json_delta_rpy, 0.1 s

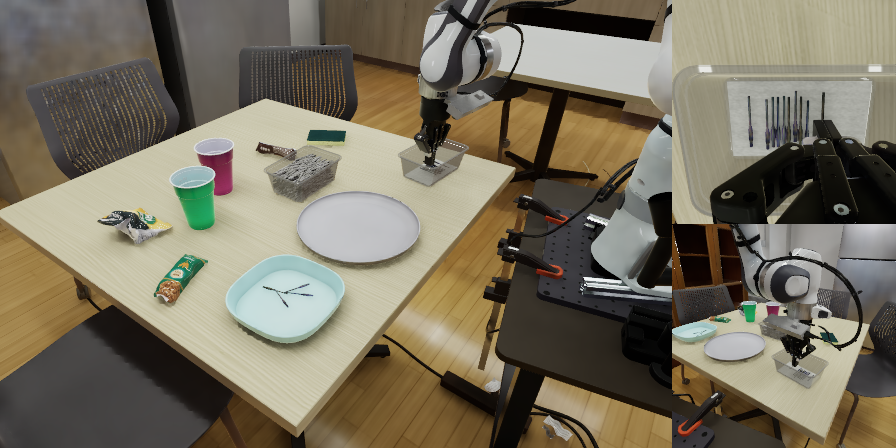R 440 -258 44, -1 2 -100, 31 95 1, 3. Camera 215 790 583, 35 -74 -58, -91 -42 -1

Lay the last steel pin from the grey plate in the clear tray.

{"arm": {"position": {"x": -0.1, "y": 0.1, "z": -2.9}, "rotation": {"roll": 0.0, "pitch": 0.0, "yaw": -0.1}, "grip": 0.00}}
